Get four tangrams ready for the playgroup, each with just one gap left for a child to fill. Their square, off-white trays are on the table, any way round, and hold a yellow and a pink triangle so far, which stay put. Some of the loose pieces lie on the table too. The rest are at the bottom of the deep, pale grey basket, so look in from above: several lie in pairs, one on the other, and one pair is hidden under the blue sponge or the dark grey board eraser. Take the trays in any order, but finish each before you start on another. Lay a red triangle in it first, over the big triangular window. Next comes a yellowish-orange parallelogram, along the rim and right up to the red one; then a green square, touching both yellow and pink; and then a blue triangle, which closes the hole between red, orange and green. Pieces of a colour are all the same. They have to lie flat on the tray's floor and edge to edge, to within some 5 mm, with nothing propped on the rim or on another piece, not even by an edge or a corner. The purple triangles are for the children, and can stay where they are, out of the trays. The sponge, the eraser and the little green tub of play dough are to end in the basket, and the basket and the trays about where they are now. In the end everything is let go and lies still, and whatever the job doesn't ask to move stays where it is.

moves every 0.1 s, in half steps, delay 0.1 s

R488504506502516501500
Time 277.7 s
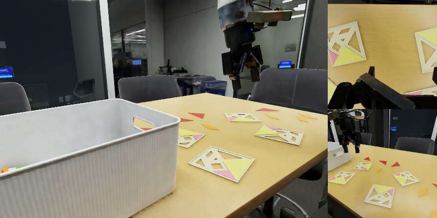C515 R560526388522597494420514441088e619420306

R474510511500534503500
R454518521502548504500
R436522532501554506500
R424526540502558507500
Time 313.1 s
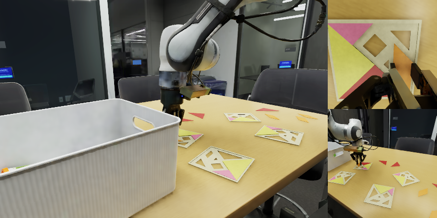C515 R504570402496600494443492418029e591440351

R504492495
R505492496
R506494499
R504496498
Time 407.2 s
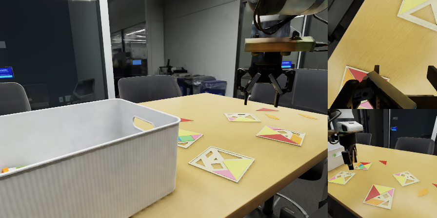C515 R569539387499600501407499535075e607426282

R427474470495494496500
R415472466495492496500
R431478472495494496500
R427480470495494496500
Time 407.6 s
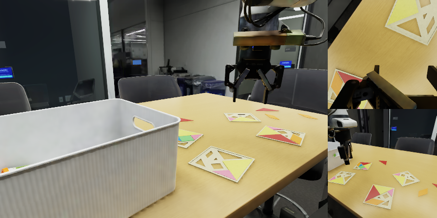C515 R558535383499600502404498528075e607427280

R423480469494492498500
R411478465492490497500
R426484472492494497500
R422486471492494497500
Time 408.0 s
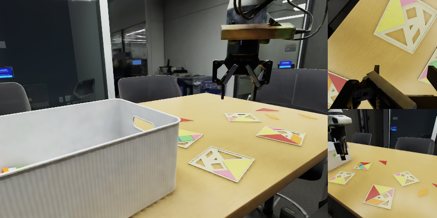C515 R549533379499600503403498522075e608427280

R417488470492494497500
R407486467492492497500
R425490473491494496500
R423490472491492496500
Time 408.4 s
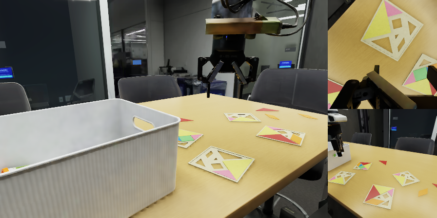C515 R537530374498600504401498515075e607427281

R421488472491492496500
R410488470492490494500
R429490478494492495500
R424490478494492495500
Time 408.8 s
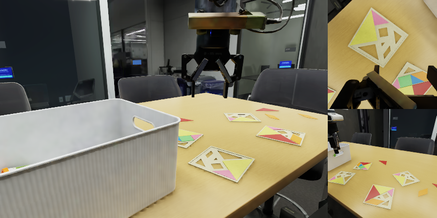C515 R526529369498600503400498509075e606426284

R420490477494492495500
R408488473494490495500
R426490482494494495500
R424490485494492495500
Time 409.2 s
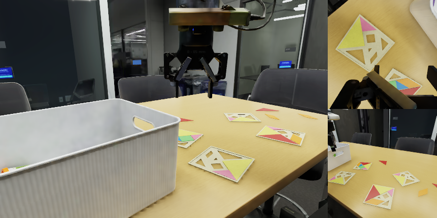C515 R516528364499600503400498502075e605424290

R420490487494492495500
R406490481492490497500
R422488486491494498500
R416488484492494501500
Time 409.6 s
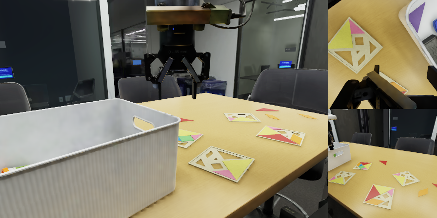C515 R506528360501600504400501494075e603423299

R412486486492494501500
R400486479492492501500
R415484483488496503500
R412486481485496504500
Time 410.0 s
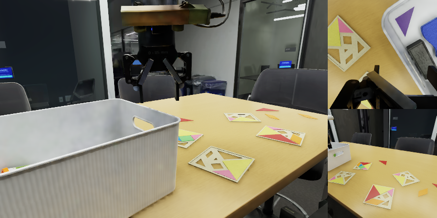C515 R496528356502600506401503487075e602423315

R409492481486494502500
R401494478489492502500
R422496484490496500500
R420500487493496500500
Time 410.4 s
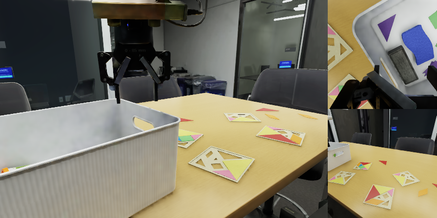C515 R484527351500600503402500480075e599428333

R416502492494496498500
R404504490497494498500
R424504495
R420512497497498498500
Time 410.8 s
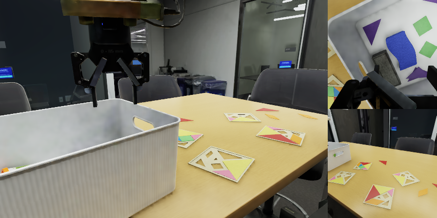C515 R474527346499600501404500473075e591433340

R416516499497496498500
R405518496498494496500
R423516502
R420522500498498496500
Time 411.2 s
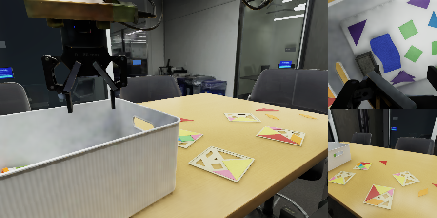C515 R463529342499600501406500466075e582440344

R415528503498496499500
R406534501500494497500
R427528507
R425538506498494496500
